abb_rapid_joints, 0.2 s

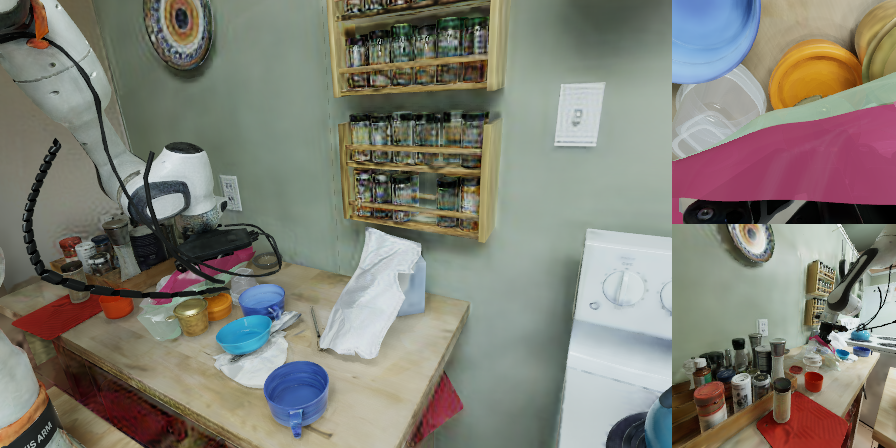R joints -28 3 43 -151 30 162 -76, 449 126 83, 13 22 -97, -88 47 -1, 10. Camera -82 -608 527, 78 52 -35, 53 -84 -8
MoveAbsJ [-27.7,2.6,42.7,-151.1,30.2,162.1,-76.0], vmax, fine, tool0;
g_MoveTo 10.3;

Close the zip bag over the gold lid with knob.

MoveAbsJ [-25.9,4.8,40.5,-150.7,19.2,162.1,-65.9], vmax, fine, tool0;
g_MoveTo 0.0;
